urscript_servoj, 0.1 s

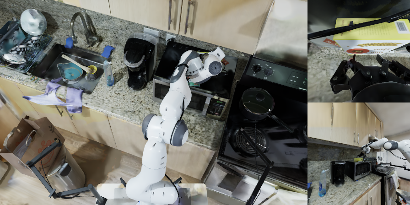R joints -8 27 -22 -80 55 147 -55, 795 -326 357, 80 -2 -60, 5 100 3, 78. Camera -326 -6 1617, 53 0 -85, -1 -100 0
servoj([-0.1325, 0.4780, -0.3909, -1.3950, 0.9614, 2.5602, -0.9583])
rq_move(27)

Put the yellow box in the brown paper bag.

servoj([-0.1302, 0.4671, -0.3782, -1.4452, 0.9848, 2.5999, -1.0075])
rq_move(25)
